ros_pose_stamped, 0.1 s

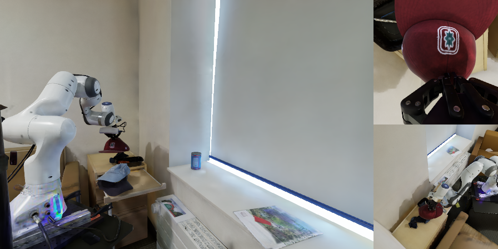R 717 409 206, 42 29 -86, -53 85 2, 11. Camera -386 -825 539, 88 46 -12, 46 -89 3
pose: {position: {x: 0.7165, y: 0.4089, z: 0.2060}, orientation: {x: -0.265, y: 0.928, z: 0.083, w: 0.249}}
gripper: {position: 0.0108}

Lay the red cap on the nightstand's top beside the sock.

pose: {position: {x: 0.7093, y: 0.5168, z: 0.1790}, orientation: {x: -0.309, y: 0.908, z: 0.095, w: 0.268}}
gripper: {position: 0.0000}
